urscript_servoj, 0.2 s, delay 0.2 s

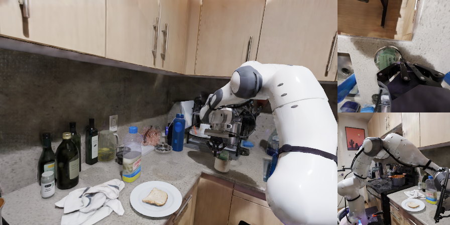R joints -40 30 -12 -99 4 128 24, 413 -522 89, -6 -1 -100, 98 20 -6, 5. Camera 92 448 502, 58 -80 -17, -80 -60 8
servoj([-0.7055, 0.5236, -0.2059, -1.7210, 0.0612, 2.2395, 0.4249])
rq_move(242)

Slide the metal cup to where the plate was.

servoj([-0.6060, 0.5003, -0.1974, -1.7120, 0.0212, 2.1841, 0.5510])
rq_move(255)
